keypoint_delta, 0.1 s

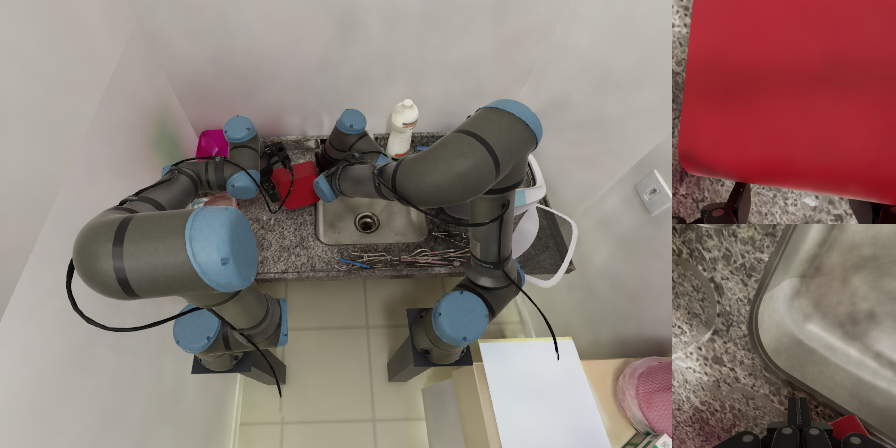R -68 958 725, -31 95 10, 47 24 -85, 1. L -222 910 635, 10 99 9, 43 4 -90, 68. Camera 1017, -2 87 49, 100 2 0

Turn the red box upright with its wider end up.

R501498492486482539481486549 L507503485487510547486472550
